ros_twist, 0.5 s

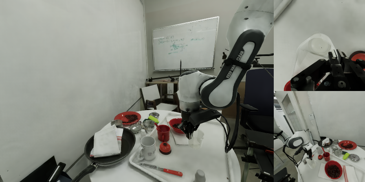R 466 8 130, -4 -8 -100, 66 74 -8, 4. Camera 396 562 527, 55 -80 -25, -83 -55 -7

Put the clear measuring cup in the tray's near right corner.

twist: {linear: {x: 0.000, y: 0.001, z: -0.001}, angular: {x: 0.00, y: 0.00, z: 0.00}}
gripper: {position: 0.000}
